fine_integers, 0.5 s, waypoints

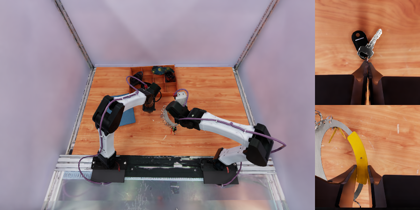R 237 -86 142, 70 6 -71, 16 -98 7, 18. L 330 92 26, 34 -1 -94, -5 -100 -1, 2. Camera -167 19 944, 51 2 -86, 1 -100 -1
23747,-8571,14160,28876,2832,11900,1792,32956,9157,2558,30909,-736,5460,180

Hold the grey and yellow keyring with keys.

23748,-8569,14164,28869,2834,11868,0,31476,9903,2548,31042,-774,5158,0
